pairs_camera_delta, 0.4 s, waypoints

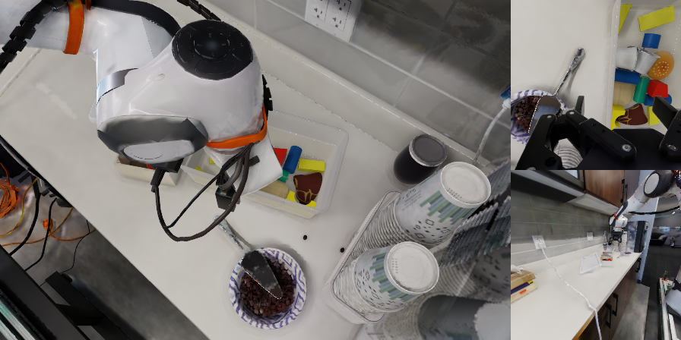R -23 16 606, 3 37 93, 31 -88 34, 88. Camera 700, -1 -46 -89

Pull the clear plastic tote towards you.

position x=+14 y=-1 z=+0 rotation rx=+0.6 ry=+1.4 rz=+1.4
